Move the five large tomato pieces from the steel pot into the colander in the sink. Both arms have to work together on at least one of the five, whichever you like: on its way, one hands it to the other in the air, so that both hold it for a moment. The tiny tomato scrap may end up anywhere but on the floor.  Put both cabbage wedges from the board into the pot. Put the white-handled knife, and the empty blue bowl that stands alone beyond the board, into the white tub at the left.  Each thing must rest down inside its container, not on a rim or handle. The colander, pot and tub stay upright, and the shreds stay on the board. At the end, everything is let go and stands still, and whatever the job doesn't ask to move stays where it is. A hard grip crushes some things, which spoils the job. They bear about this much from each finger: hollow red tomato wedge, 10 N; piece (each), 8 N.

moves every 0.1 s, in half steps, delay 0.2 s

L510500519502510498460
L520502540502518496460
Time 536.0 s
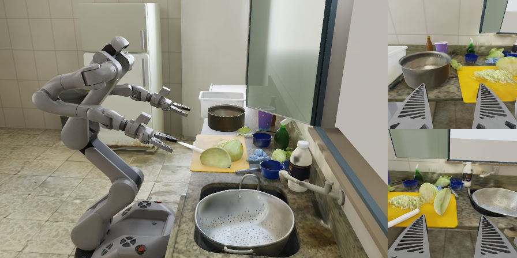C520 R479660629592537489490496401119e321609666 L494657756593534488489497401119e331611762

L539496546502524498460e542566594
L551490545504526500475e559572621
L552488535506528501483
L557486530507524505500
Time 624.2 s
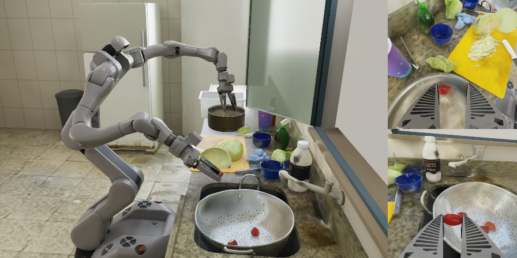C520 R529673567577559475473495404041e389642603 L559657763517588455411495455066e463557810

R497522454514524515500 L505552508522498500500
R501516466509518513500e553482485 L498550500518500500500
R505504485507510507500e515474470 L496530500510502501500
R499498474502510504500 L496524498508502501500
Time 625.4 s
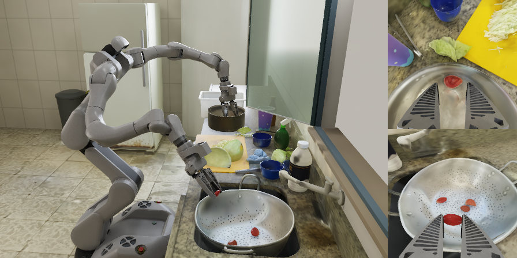C520 R525682551555576465448499415041e406635596 L561674764518595476411506454066e470559803

Re489474473 L498510504
R499494486 L496506502
L496504502
R502502504 L496502502
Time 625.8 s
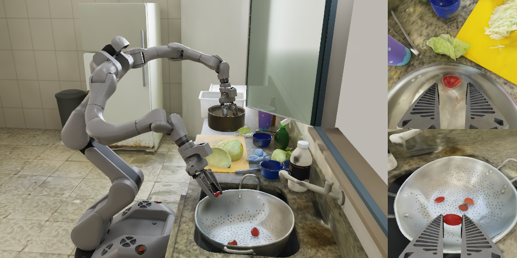C520 R525682550554576464446498416041e406633595 L561675764518596478411506454066e471560803

R503502506 L498502504
R503502506 L498502504
R502500504 L498502504
hold
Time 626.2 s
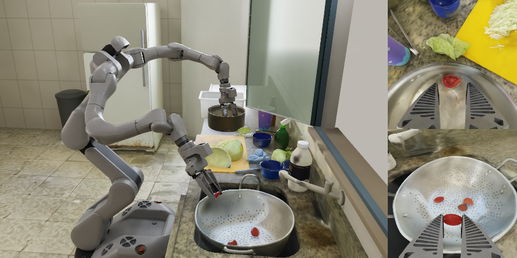C520 R525682550554577465447499416041e406633594 L561675764518596478411507454066e471560803

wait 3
L500514502494496499500
L502526504487492495500
L504532498489494495500
L502530496494496497500
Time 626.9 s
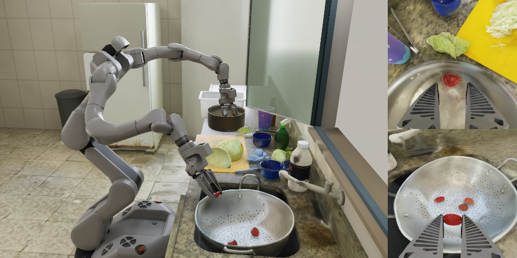C520 R525682550554577465447499415041e406633594 L561679765521595476413507451066e470562804

L503522490
L505516491
L507512489
L507510491
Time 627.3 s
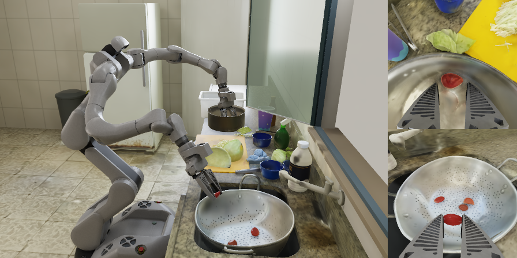C520 R525682550554577465447499415041e406633594 L561684764522594475414506450066e470565805

L507508491
L507508491
L507506491
L507504491
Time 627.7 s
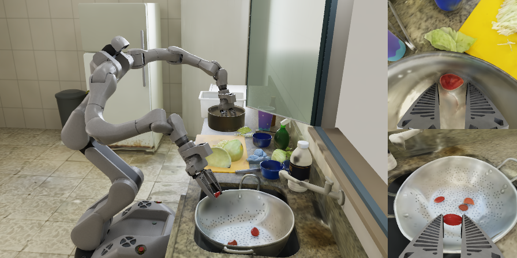C520 R525682550554577465447499415041e406633594 L561686764522594475414506450066e470566805

L507500493
L505498493
L506496495
L506496495
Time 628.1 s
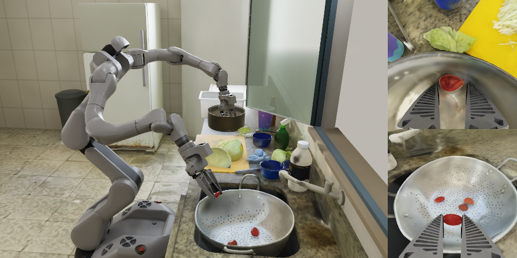C520 R525682550554577465447499415041e406633594 L562687763522594475414506450066e471567804

L506496495
L506496495
L504496496
hold
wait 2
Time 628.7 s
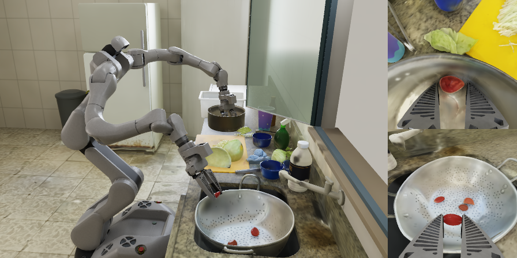C520 R525682550554577465447499415041e406633594 L562686763522594474414506450066e471567804

L500500500500500500484
L500500500500500500484
L500500500500500500493
hold
hold
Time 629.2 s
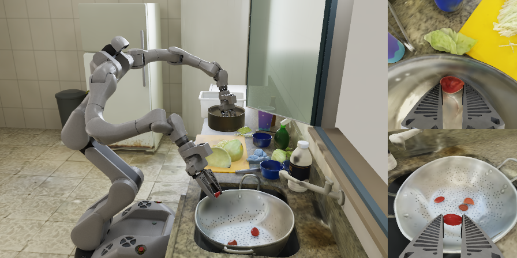C520 R525682550554577465447499415041e406633594 L562686763522594474414506450050e471566804

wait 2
R516518496502500502500 L500484504
R531538493502498502500 L499468506
R543544484502498502500 L497456508
R547546483502498504500 L495452513498500500500
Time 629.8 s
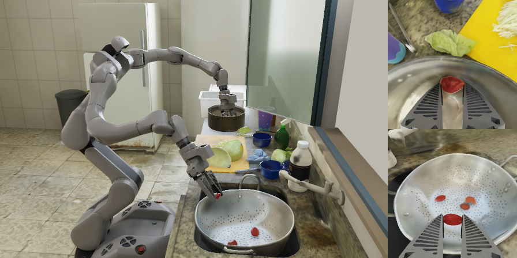C520 R528687551553578467448500415041e409633595 L563683763522594473414506450050e470565805

R545538483 L495456513
R547534485502500502500 L493456513494500501500
R549544489502498504500 L491454509490498501500
R547538487502498502500 L495456509492498499500
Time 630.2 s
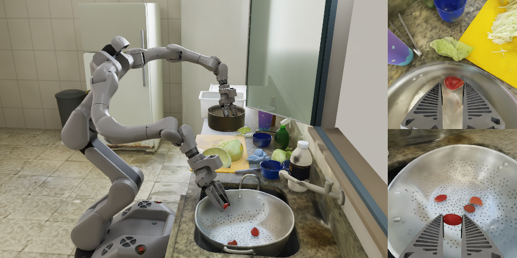C520 R536698549551580469449499414041e418632596 L562674764522593471414505450050e467562807

R549536487502498500500 L494454499490500499500
R547542489502498502500 L491454493486500499500
R543538492502498502500 L491458493488500499500e478502520
R532516495 L494474497492500501500
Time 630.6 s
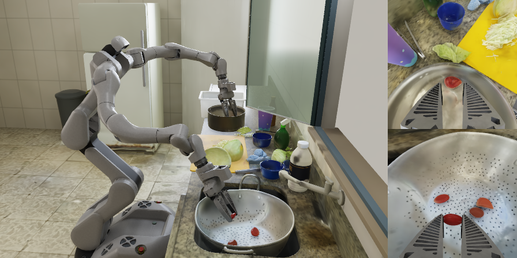C520 R544709547549582472451499413041e427630599 L561666764523590464414501449050e464560810

R526514497 L486492499494500503500
R522522498500500502500 L488490499494498503500
R520522500 L491484493494500501500
R522512498502498500500 L493486493494500501500
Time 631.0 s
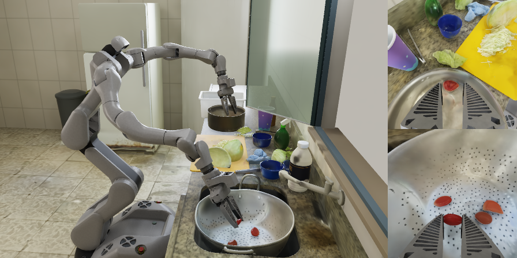C520 R549715546548583473452499412041e436627603 L560660763523588459414499448050e461560813

R516512498 L493488493
R514508497 L493490493496500502500
R512506499 L493490495
R510508501 L494492499496500500500
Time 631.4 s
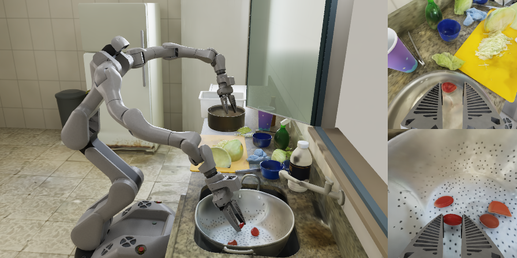C520 R551717546549583474453500412041e441626605 L559658761523587456414497449050e460560814

R508508499 L496492498
R508508499 L494492497
R506506499498498502500 L493494495498502500500
R504502502 L496496496
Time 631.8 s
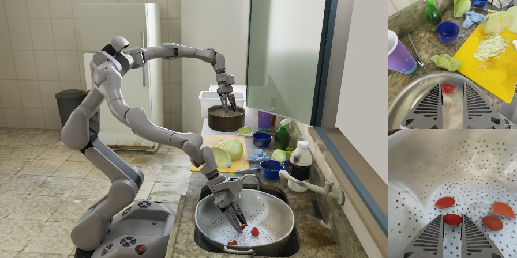C520 R553719546549583474453500412041e443625607 L559657761523586455414496449050e460560814

R504498500 L496498498
hold
hold
hold
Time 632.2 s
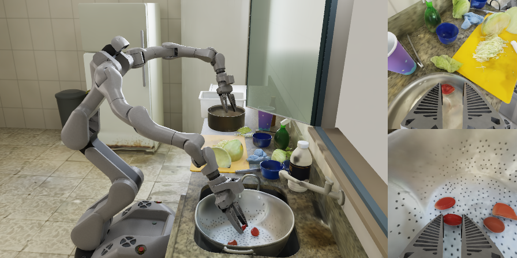C520 R553719546548584474453500412041e445624608 L559657761523586454414496449050e459560814

hold
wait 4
L496508504498490504500
L491516509499482506500
L484528518499472510500
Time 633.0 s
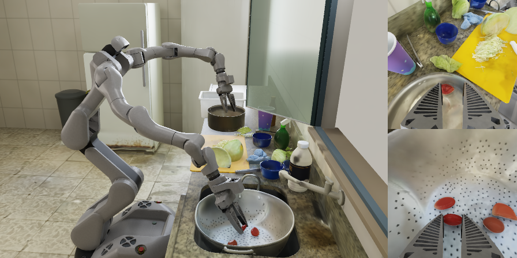C520 R553719546548584474453499412041e445624608 L558656760523586454415495447050e459560815

L478536518497466512500
L476540519499464514500
L476542517502464516500
L479540514502466518500
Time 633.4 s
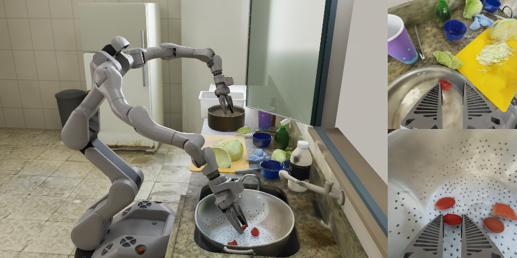C520 R553719546548584474453499412041e445624608 L556661762527586457429488431050e457561817

L481540512504466518500
L487540511506466519500
L487540511506468521500
L493526509503482514500
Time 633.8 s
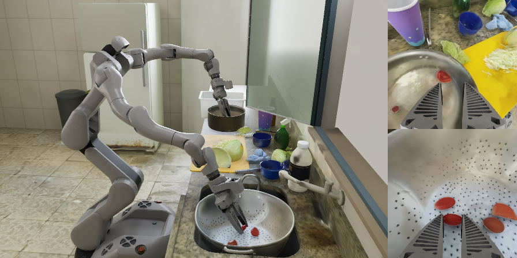C520 R553719546548584474453499412041e445624608 L553667763526590465450481415050e458562816

L495522509505486514500
L497522506506482516500
L498524504505482514500
L498516504503490508500
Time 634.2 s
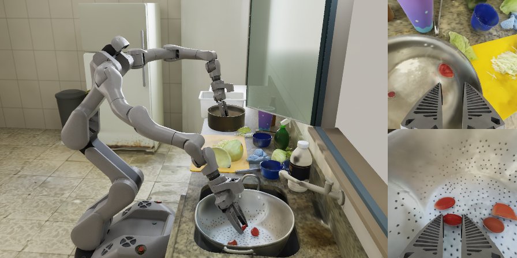C520 R553719546548584474453499412041e445624608 L553671764521593470466479408050e463563812

L497516506503492508500e518486478
L495518507505488512500e523484471
L515500505505486506500
L508506503505488508500
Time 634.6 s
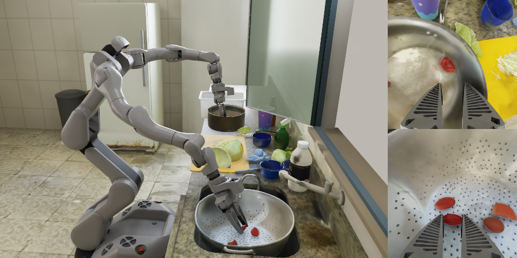C520 R553719546548584474453499412041e445624608 L551675765517595473474478406050e467562807

L499516508505490510500
L499512506503494506500
L496508504e507492487
L494506505e505490491
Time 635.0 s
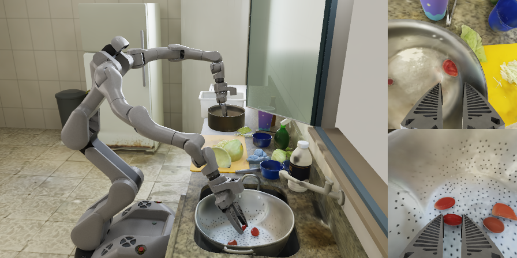C520 R553719546548584474453499412041e445624608 L552676765514596476481479404050e470561803

L508492499
L504496498
hold
L498504502
